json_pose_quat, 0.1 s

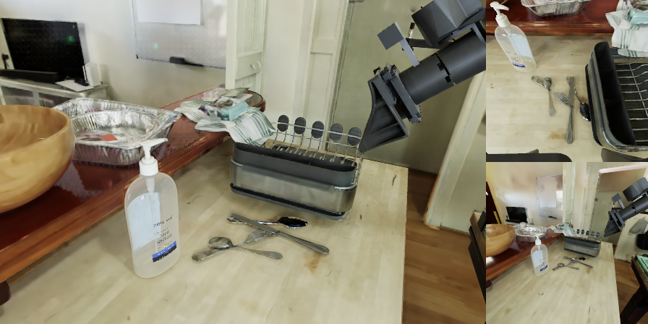R 345 -1 276, 76 1 -65, 2 -100 1, 74. Camera 325 557 474, 38 -81 -44, -90 -44 4
{"arm": {"position": [0.345, -0.001, 0.276], "rotation": [0.000, -0.909, -0.009, -0.416], "gripper": 0.074}}

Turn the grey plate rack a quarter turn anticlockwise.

{"arm": {"position": [0.351, -0.020, 0.275], "rotation": [-0.016, -0.908, 0.030, -0.418]}}
